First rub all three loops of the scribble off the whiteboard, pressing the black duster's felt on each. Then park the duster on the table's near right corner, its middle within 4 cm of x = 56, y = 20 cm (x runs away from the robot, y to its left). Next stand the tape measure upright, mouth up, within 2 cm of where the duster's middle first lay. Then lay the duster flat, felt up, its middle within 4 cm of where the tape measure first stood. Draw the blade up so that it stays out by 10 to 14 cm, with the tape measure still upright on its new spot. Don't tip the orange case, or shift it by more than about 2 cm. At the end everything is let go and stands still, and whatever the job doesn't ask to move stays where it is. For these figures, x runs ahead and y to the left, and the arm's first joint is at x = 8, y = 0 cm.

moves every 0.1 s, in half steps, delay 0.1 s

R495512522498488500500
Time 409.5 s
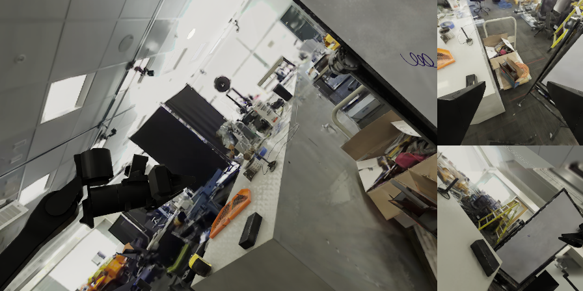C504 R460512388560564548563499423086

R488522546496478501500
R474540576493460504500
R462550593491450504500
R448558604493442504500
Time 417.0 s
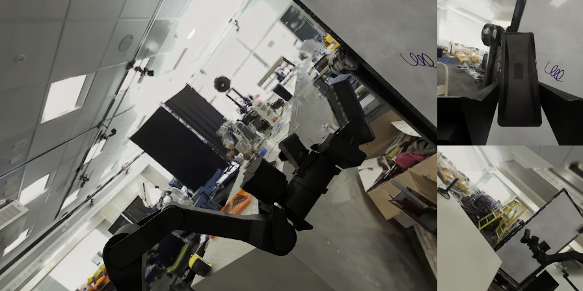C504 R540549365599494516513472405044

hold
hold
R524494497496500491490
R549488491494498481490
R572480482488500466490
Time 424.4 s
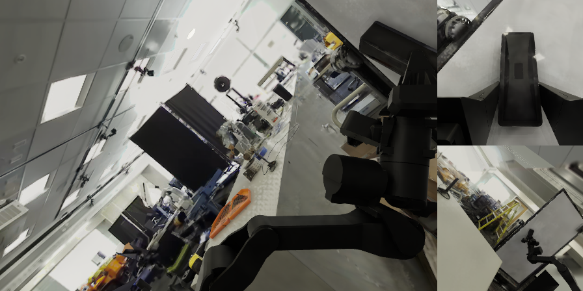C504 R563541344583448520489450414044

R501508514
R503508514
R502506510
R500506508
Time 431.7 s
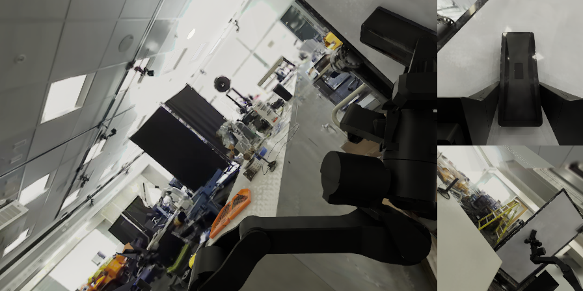C504 R563537337583448520489450414044

R505516523
R503514524
R507512521
R505508511
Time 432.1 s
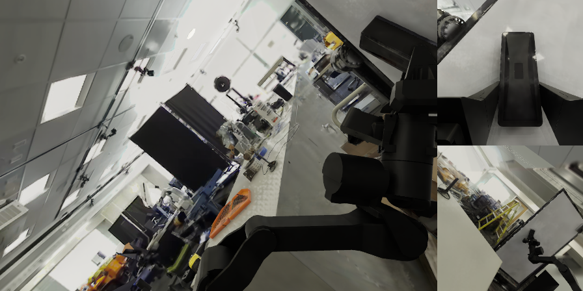C504 R563540341583448520489450414044

R505508511
R504512516
R503510514
R502510516
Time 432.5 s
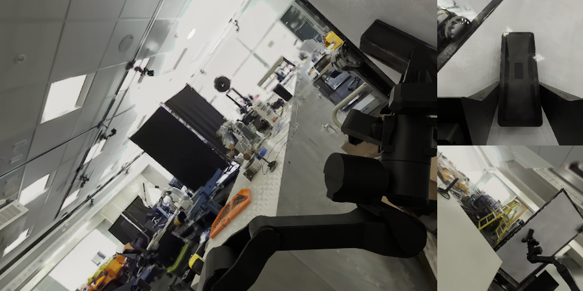C504 R564541344583448520489450414044

R501508514
R501510512
R503510512
R506506509
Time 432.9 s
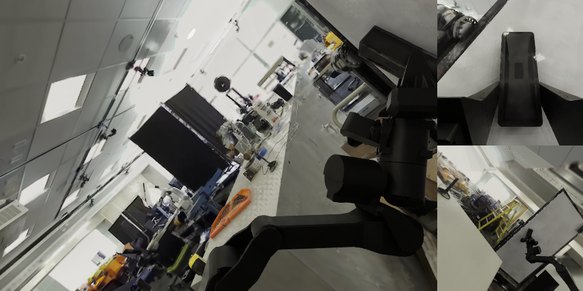C504 R564543346583448520490450414044

R506506507
R502506510
R500508508
R500508508
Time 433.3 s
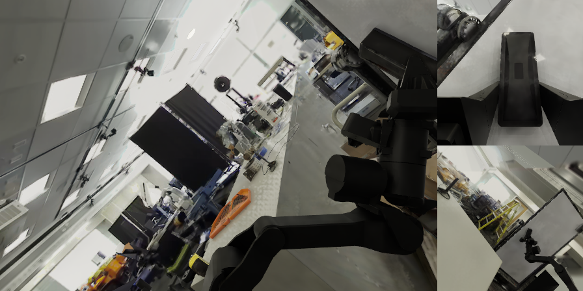C504 R564544348583448520489450414044

R499506506
R499506506
R500508508
R502508508
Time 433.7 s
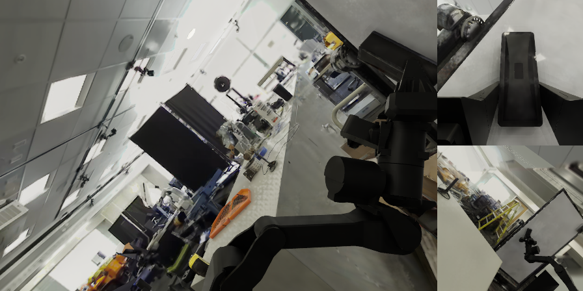C504 R564544349583448520490450414044

R502506508
R500506508
R501504506
R503504503
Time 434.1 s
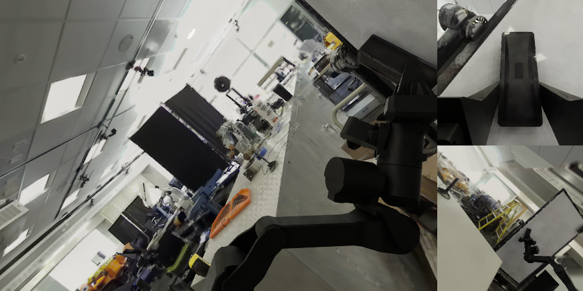C504 R564546351583449520490450414044

hold
hold
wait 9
R500494490
R498490482
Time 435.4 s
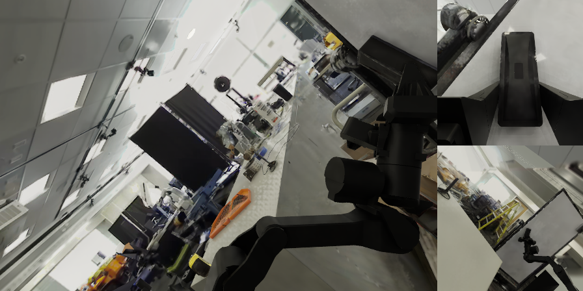C504 R564546351583449520490450414044

R499488476
R498484474
R498484474
R495484477
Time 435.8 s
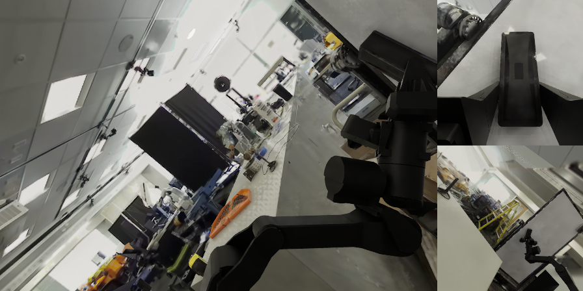C504 R564544347584449520490449414044

R498484474
R500484473
R499482476
R498484474
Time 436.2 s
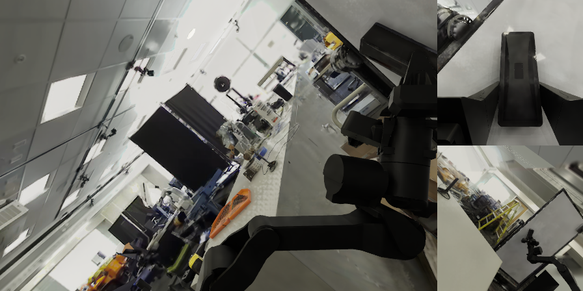C504 R563541343584449520490449414044

R500490484
R500488484
R499486480
R499488478
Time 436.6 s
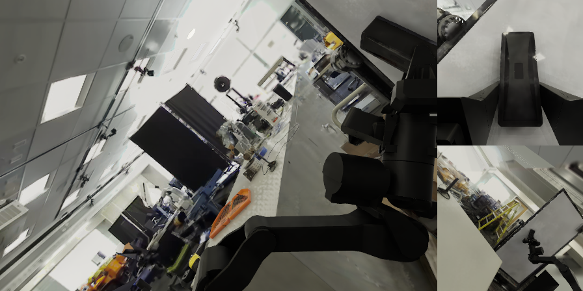C504 R563539340584449520490449414044

R498488482
R499490486
R501492487
R500488482
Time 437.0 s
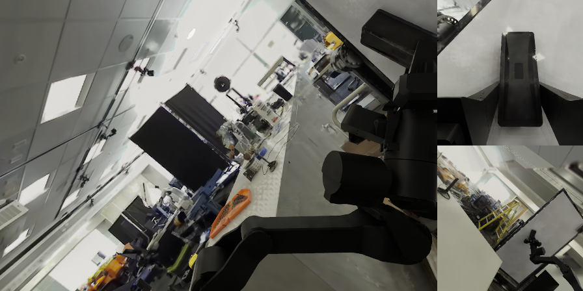C504 R563537337584449521490449414044

R495484477
R495488479
R497490486
R498492490
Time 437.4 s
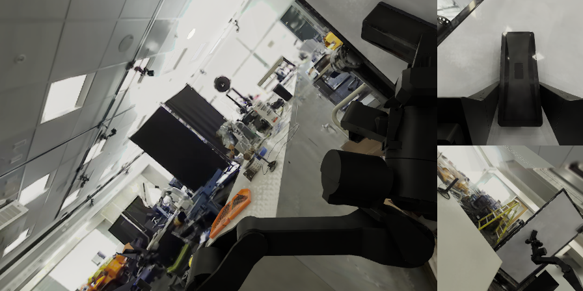C504 R562536334584449520490450414044

R498492490
R499492488
R502494489
R500494492
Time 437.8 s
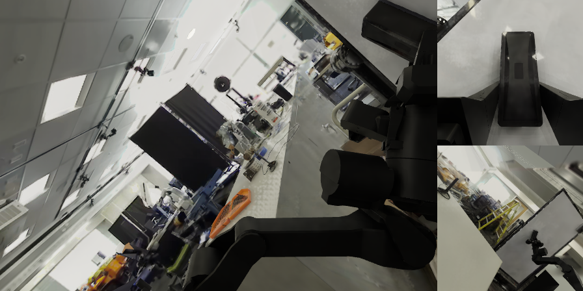C504 R562535332584449520490450414044

R501494496
hold
hold
R500500500
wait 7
R481500515
R462500529
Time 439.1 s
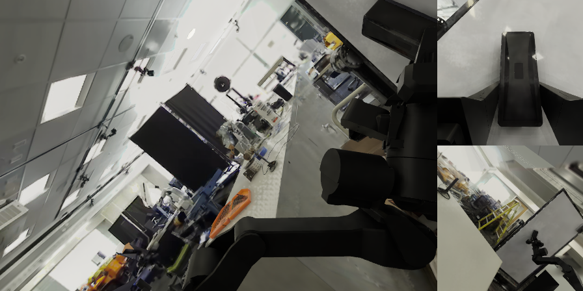C504 R562535332584449520490450414044

R453506564502494510490
R452504587504488518490
R460512614505480530490
R468516628504476536490
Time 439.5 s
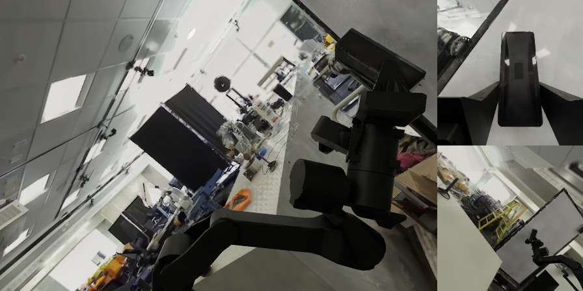C504 R553536345587456524499451413044

R466522631503476538490
R459526628503476538490
R452530622501476541490
R447532619499478539490
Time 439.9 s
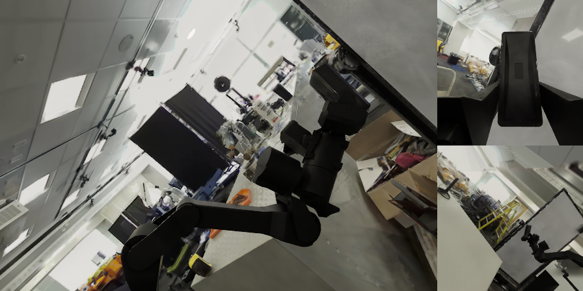C504 R545540371590480538526456414044

R440538616497478540490
R436540617495478540490
R428540609492478539490
R421540604492478539490
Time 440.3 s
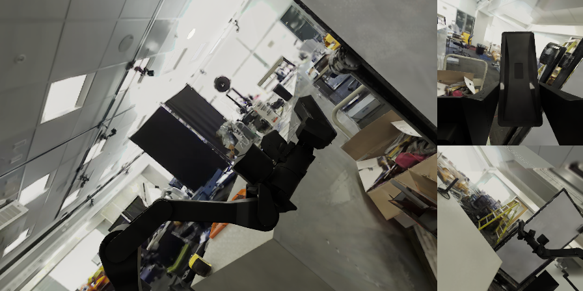C504 R532548395585506552551465421044

R411540596490480537490
R404540592488480538490
R395542579486480536490
R389540572486482536490
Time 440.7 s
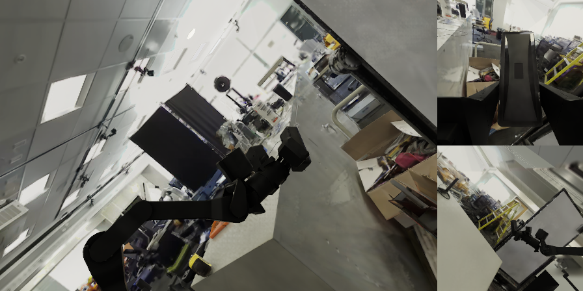C504 R514556414572532562569475432044

R385540561483482535490
R382540558481482535490
R381542552477480534490
R377542546477480532490
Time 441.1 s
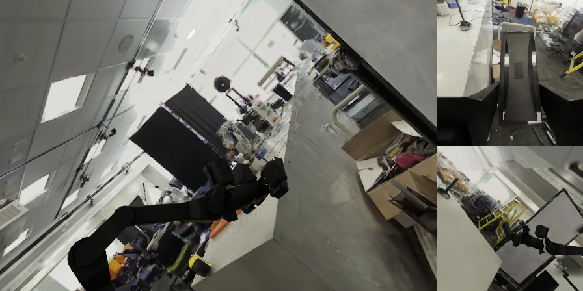C504 R491564426553555564582486444044

R378538540476482530490
R380538533474482531490
R400532521477486524490
R419528512480488519490
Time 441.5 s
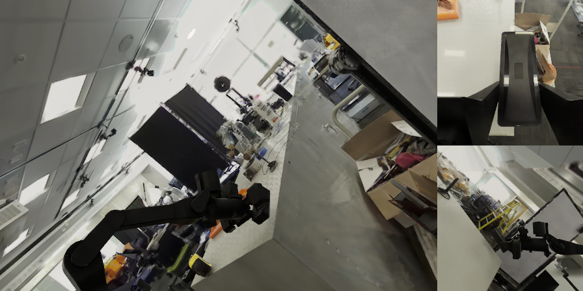C504 R467572434531575558590496457044

R454532506488494511490
R478538503495496505490
R492540500
R498536500
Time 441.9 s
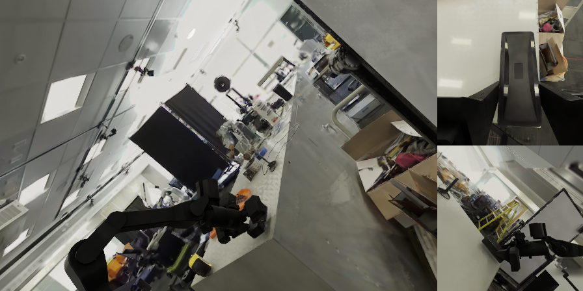C504 R458579435523581554592499461044

R500520502
R500506500
hold
hold
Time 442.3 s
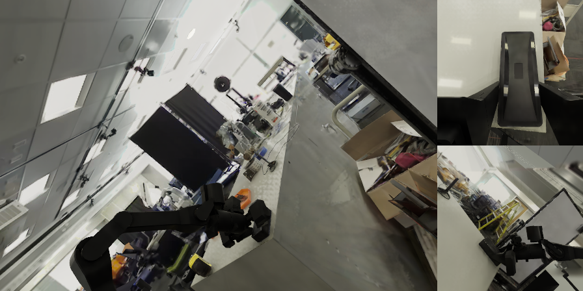C504 R458582435523581554592499461044

R500500500500500500525
R500500500500500500525
R500500500500500500524
hold
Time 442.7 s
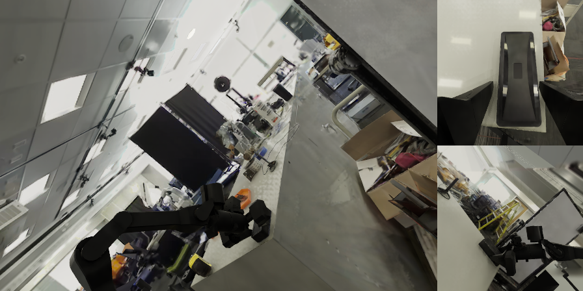C504 R458582435523581554592499461067

hold
hold
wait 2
R496478491500500500510
R491456479500500500510
